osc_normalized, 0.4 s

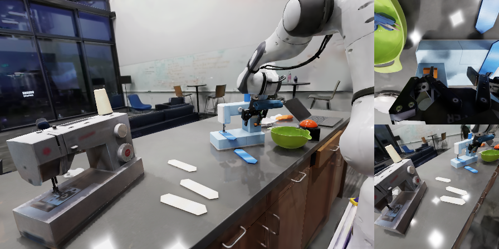R 548 -431 130, 28 -15 -95, 51 86 2, 72. Camera 31 491 414, 74 -63 -25, -66 -75 -7

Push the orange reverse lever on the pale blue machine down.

[0.001, 0.002, -0.021, -0.006, -0.001, 0.004, -0.63]
